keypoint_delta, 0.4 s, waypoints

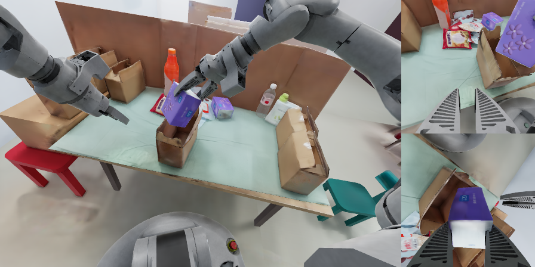R -12 296 490, -60 78 19, -77 -49 -40, 75. L -224 367 423, 23 85 48, 90 0 -43, 34. Base. Head -15 45. Camera 603, 8 69 72, 99 -12 0

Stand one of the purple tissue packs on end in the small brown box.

R494505499451463507541533489 L500500500504499498496500502 B500500499 E500499
